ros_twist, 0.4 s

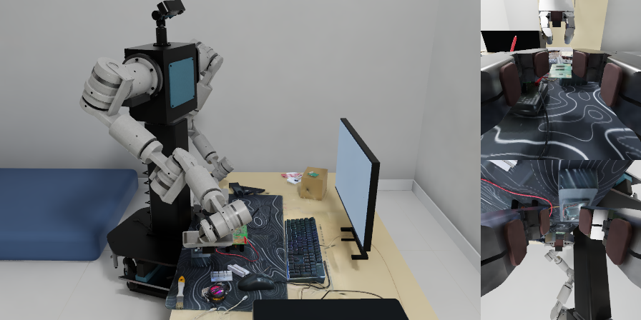R 332 -339 101, -35 74 -57, -91 -41 3, 52. L 243 -130 78, 36 -93 -1, -93 -36 -3, 33. Camera 940 -1678 962, -32 88 -34, 94 34 0

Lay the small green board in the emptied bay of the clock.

right_twist: {linear: {x: 0.000, y: 0.000, z: 0.000}, angular: {x: 0.00, y: 0.00, z: 0.00}}
right_gripper: {position: 0.051}
left_twist: {linear: {x: 0.003, y: -0.039, z: 0.001}, angular: {x: 0.00, y: -0.02, z: -0.02}}
left_gripper: {position: 0.032}
